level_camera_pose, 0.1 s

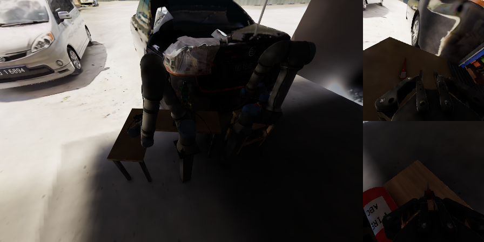R 836 880 979, 48 85 -19, -37 0 -93, 13. L -292 849 836, 13 48 87, 93 -37 7, 33. Camera 1448, 0 71 70, 100 0 0
R709720495548585481463500407013 L427712459513548587593463507033

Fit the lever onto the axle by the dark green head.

R709720495548585481463500407000 L421718458503549587596474512033
